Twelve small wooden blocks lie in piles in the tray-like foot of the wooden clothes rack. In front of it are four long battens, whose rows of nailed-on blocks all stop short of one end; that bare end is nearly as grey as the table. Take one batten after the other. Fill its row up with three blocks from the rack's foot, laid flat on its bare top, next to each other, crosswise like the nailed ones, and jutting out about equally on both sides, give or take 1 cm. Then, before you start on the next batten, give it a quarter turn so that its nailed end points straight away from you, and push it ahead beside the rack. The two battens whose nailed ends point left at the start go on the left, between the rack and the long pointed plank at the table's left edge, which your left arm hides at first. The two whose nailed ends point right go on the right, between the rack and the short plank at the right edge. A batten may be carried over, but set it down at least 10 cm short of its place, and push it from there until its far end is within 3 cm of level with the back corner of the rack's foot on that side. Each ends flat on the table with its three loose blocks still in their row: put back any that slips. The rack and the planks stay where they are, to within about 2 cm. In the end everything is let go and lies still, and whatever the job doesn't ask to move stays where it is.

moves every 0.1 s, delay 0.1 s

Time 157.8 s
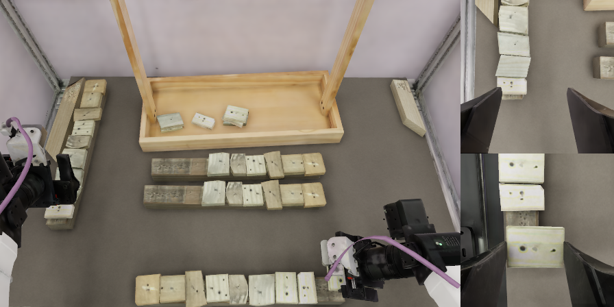C559 R553692290436577503500496600064 L405670336503565576600497498080

R494518491497497504490
R491514495498497504490
R490514495497498504490
R490512495497498504490
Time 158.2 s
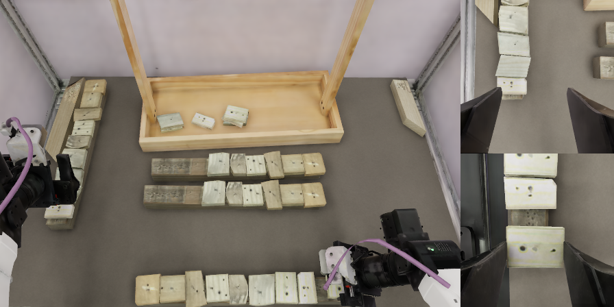C559 R553699288436577501499497600064 L405670336503565576600497498080

R490509494496499504490
R490507494495499504490
R489507494495499504490
R488507494495499504490
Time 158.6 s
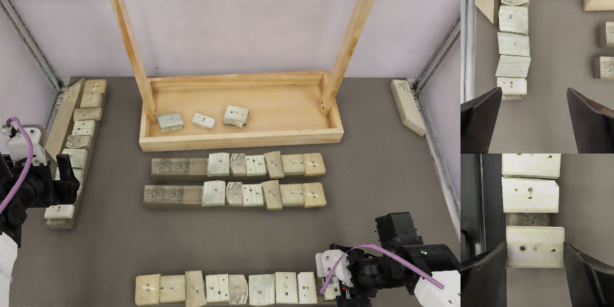C559 R552702288436577502498496600064 L405670336503565576600497498080

R488507494495500504490
R490504494495500504490
R492502495495500504490
R493501495495500503490
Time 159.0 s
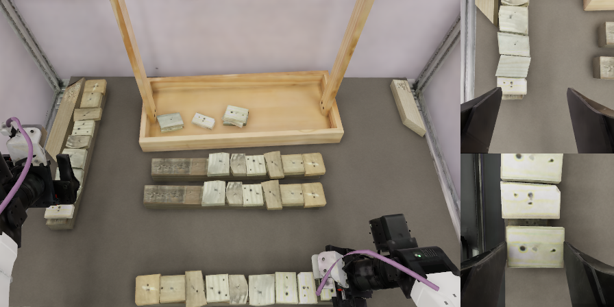C559 R551704288436576501497496600064 L405670336503565576600497498080

R494500493495500503490
R494500493495500503490
R494500492494499503490
R495501492494499503490
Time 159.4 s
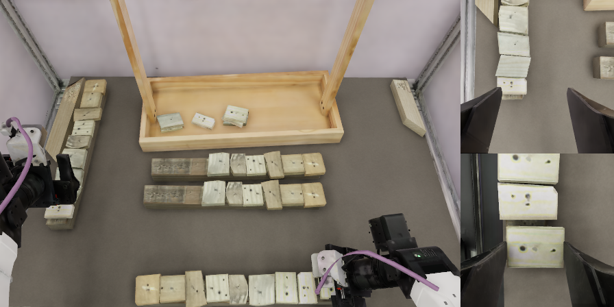C559 R550703288435576502498496600064 L405670336503565576600497498080

R496500493496499502490
R498499496
R499499497
R500499498
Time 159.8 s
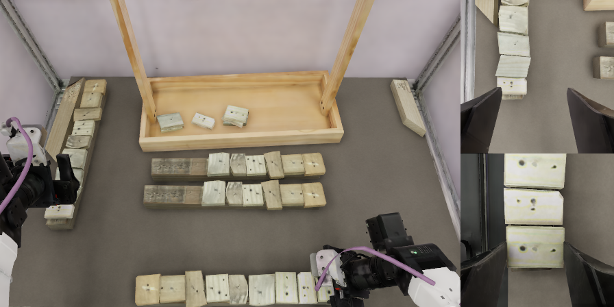C559 R549704287434575498497500600064 L405670336503565576600497498080

hold
hold
hold
hold
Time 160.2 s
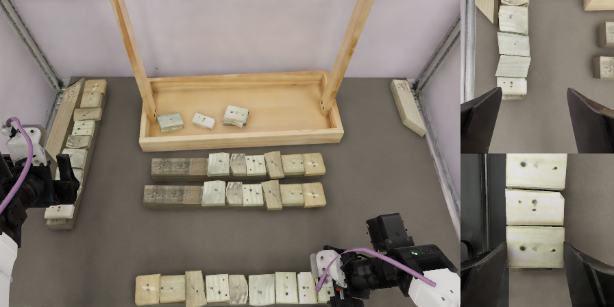C559 R549704287433575498497500600064 L405670336503565576600497498080

hold
R500500501500500500522
R500500501500500500522
R500500501500500500521
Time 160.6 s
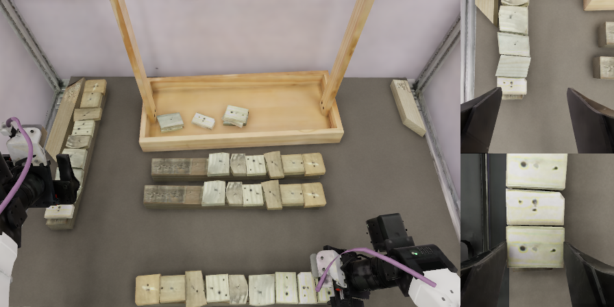C559 R549704287433575498497500600082 L405670336503565576600497498080

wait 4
R500499501501500500500
R500498501502500500500
R500491501
R500484500500500500500
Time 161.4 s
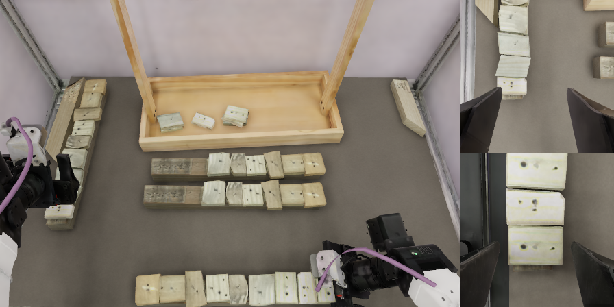C559 R549704287433575498497500600085 L405670336503565576600497498080

R514476505500499495500
R528470511501498491500
R540483512501496486500
R549502508500494482500
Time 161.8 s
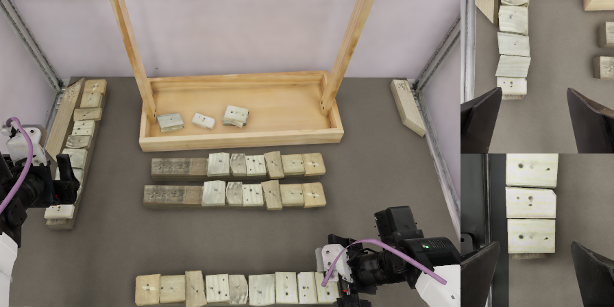C559 R553695291436577501499497600085 L405670336503565576600497498080

R540511499499492484500
R531520496500493486460
R523523497503493489460
R518522497503495492460
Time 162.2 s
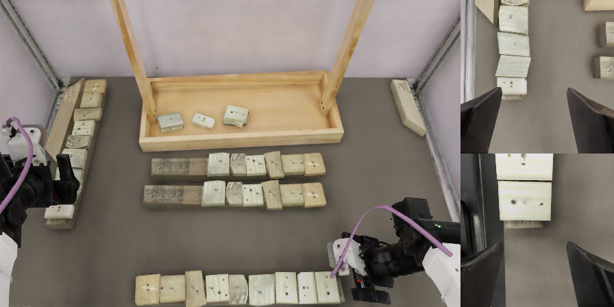C559 R561699290444582496496502600060 L405670336503565576600497498080

R515525496502497494470
R512522499503497495474
R510522498503498495486
R509520499503498495500
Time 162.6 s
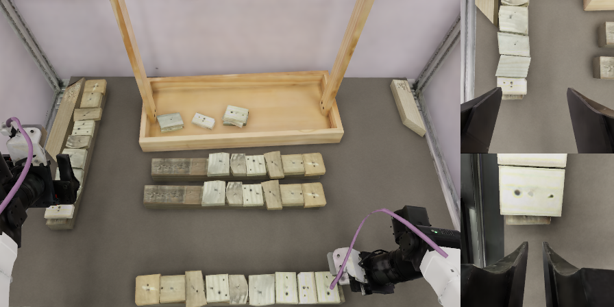C559 R564706288446584495493502600017 L405670336503565576600497498080

R509515500503499496500
R509512501502499496500
R509511499502499496500
R508511497501498496500
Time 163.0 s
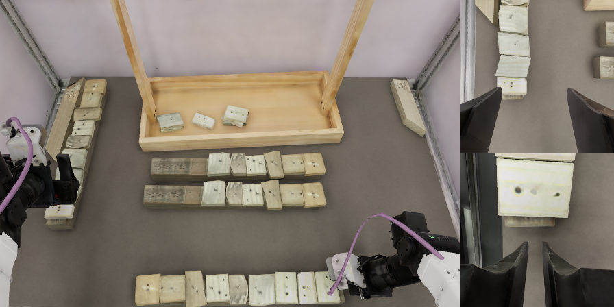C559 R564709288446584496493500600017 L405670336503565576600497498080

R508512495500499496500
R509511495500499496500
R508509497500499496500
R508507497500499496500
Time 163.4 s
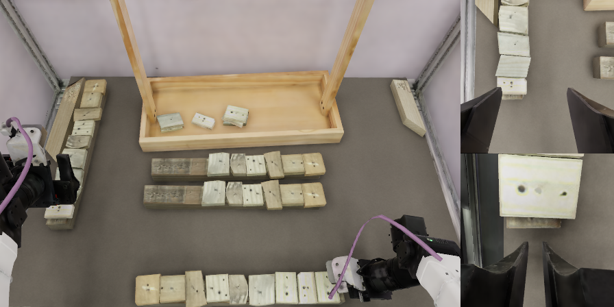C559 R565712286446584496493501600017 L405670336503565576600497498080

R507505499501498496500
R507505498501499496500
R507505498500499496500
R507504498500499496500
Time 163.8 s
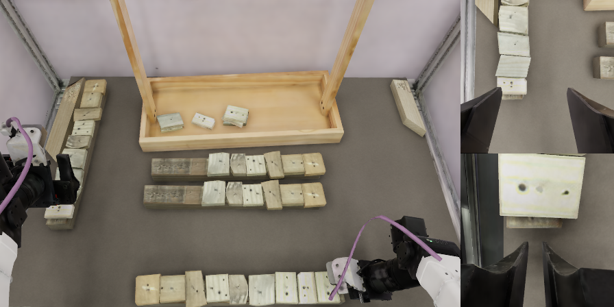C559 R565713286447584496493500600017 L405670336503565576600497498080

R506503499500499497500
R504502500
R502501499
hold
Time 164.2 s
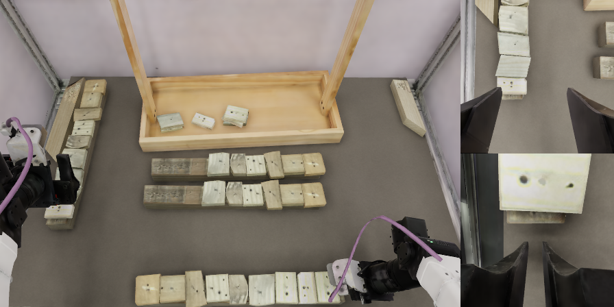C559 R567713286449586496492500600017 L405670336503565576600497498080

hold
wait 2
R496498501501500500500 L501494499502500500500
R494496501 L501489498503500501500
R488494502503501500500 L505494494500497500500
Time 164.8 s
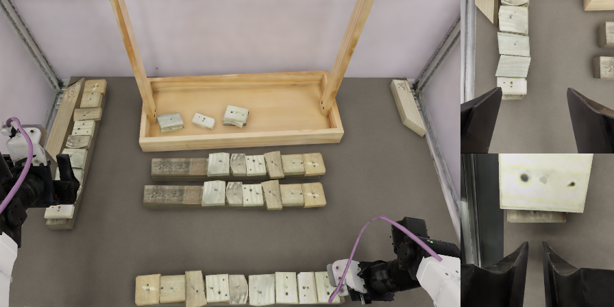C559 R566713286449586496491500600017 L405669336503565576600497498080

R483493503503501501500 L508499491496494500500
R479493503503502501500 L515507484490488498500
R477493503502504502500 L521513478484483497500
R468494502500505503500 L523513471482477496500
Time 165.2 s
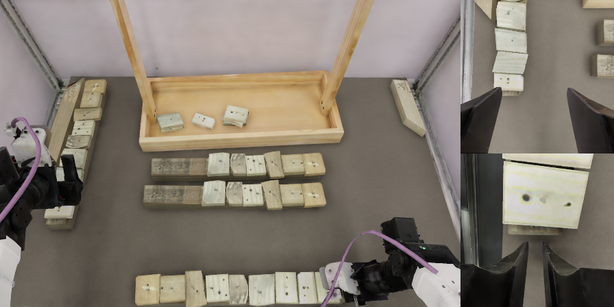C559 R562712286450587497488496599017 L409670334501568574600498501080

R461494502500506503500 L521509468482474497500
R453495502498506504500 L518506466483471497500
R450495503498507505500 L517505465483469496500
R450495506498509506500 L517507464482469495500
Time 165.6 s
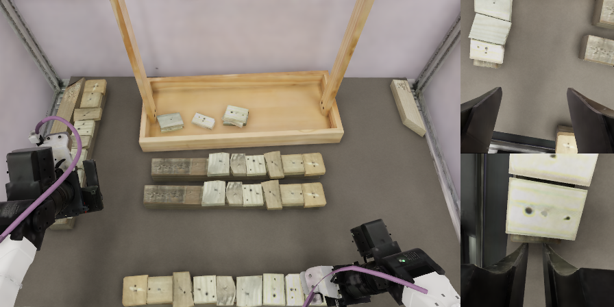C559 R550711284451587495484497599016 L420674326492580559598495520080

R449494509500510506500 L517509463481468495500
R447493511501510506500 L518510463481469494500
R445491512502509507500 L518509462481469494500
R442488515503508508500 L519506462484470493500
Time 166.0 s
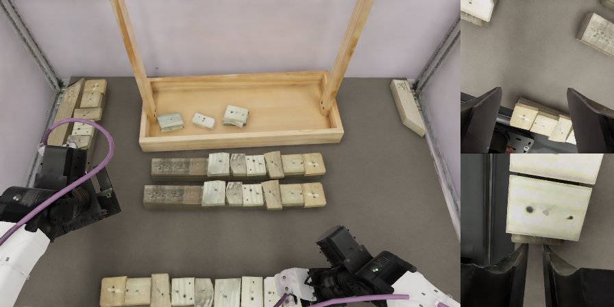C559 R541712282453588492486501599016 L427676319487589544591493540080

R438484518504508509500 L520503461485470492500
R434481520505507511500 L521501461488471490500
R432481519506506511500 L522499462489471489500
R432481518506506512500 L524501462488472487500
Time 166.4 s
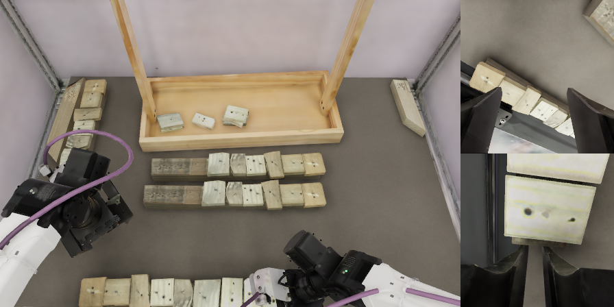C559 R528713282455589491488505599016 L435678309487595528576491564080

R431481517506505512500 L527503462487473486500
R437481517506505512500 L527505461486474485500
R443481516505504512500 L528508460485474484500
R461488514504504510500 L528512457484475484500
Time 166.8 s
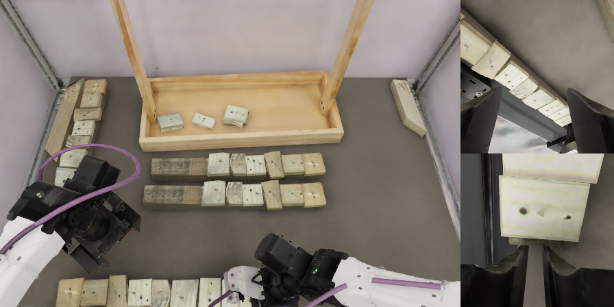C559 R516713283455589492490504599016 L443679302497598519559486580080

R477496511503503508500 L528513457484475483500
R489492510503502507500 L528519458484475484500
R496486509503501508500 L528524460483475485500
R506475509503501507500 L522532469485479489500
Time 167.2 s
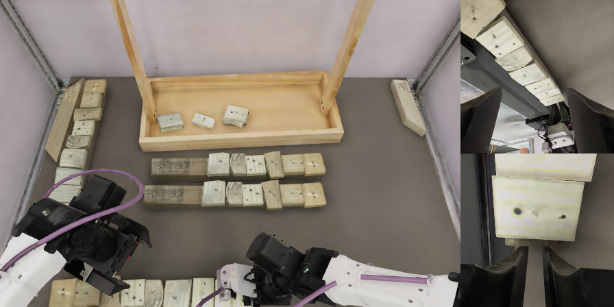C559 R515714284455589493492504600016 L451684291511599508539488591080

R515464508502500507500 L517536479488484493500
R513466505502499506500 L510528489492488496500
R506462501501498505500 L506522494495493498500
R498457499500497504500 L503517497497495499500
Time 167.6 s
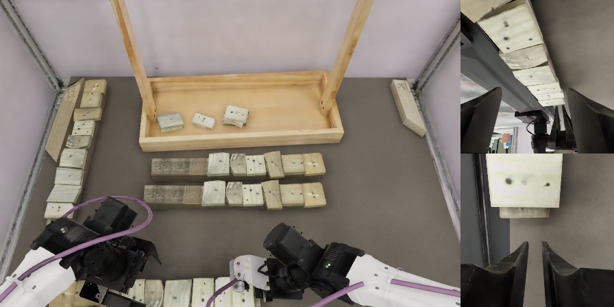C559 R520707286452587496495501600016 L455692287516599502528494596080

R493452500500498504500 L501518495496497500500
R497447505501501505540 L499514492495498501500
R504447507500504505540 L498510492495499502500
R508453507500505504540 L497506492496499502500
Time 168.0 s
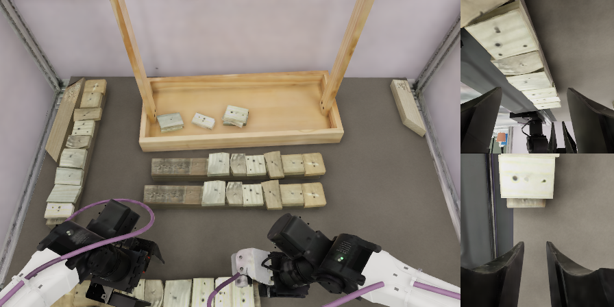C559 R521695287451587496494501600040 L456696288518598503525492596080

R516460514500509505526 L497506491495499502500
R523468518500512506521 L496506490495499502500
R528472522500514507510 L496506489495499503500
R528474525502515508500 L496505490495499502500
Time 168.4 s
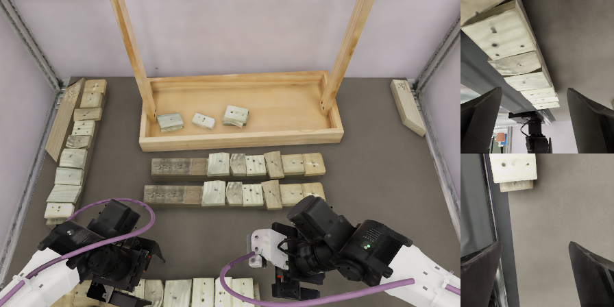C559 R530686293450587503510502599080 L456696288518598503525492597080

R526475527503514509500 L497503491496499502500
R523478526504513508500 L497502494497500502500
R523479527504513508500 L498501495
R523479528505513509500 L498501497
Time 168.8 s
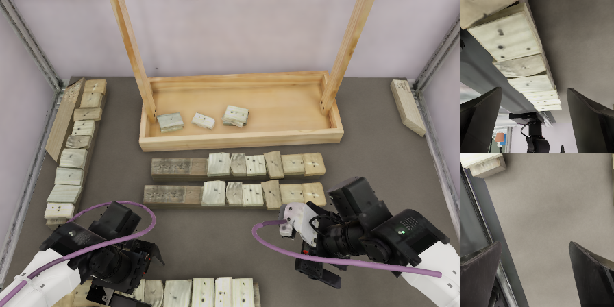C559 R540684300449585511527503596080 L456697287517599501524495597080

R521478528506513509500 L499500498
R523478530507514508500
R523477531508513508500
R522477531508512508500
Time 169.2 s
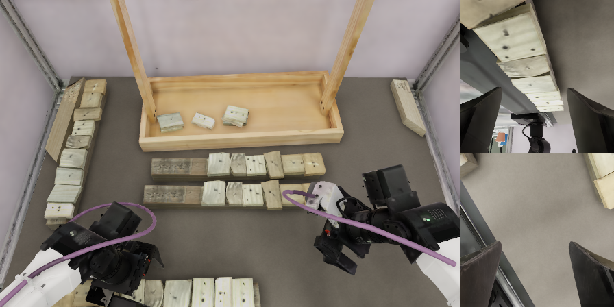C559 R550682307449583522544504590080 L455697286516599500525496597080

R525478533508513507500
R525480534508513507500
R524481533508513506500
R526480535509514506500
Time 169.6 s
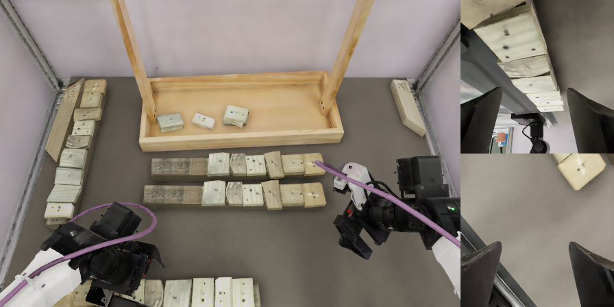C559 R561679315451581532560504580080 L455697286516599500525496597080

R526478539510514505500
R526477540511514505500
R526477540511514505500
R523478537511513504500
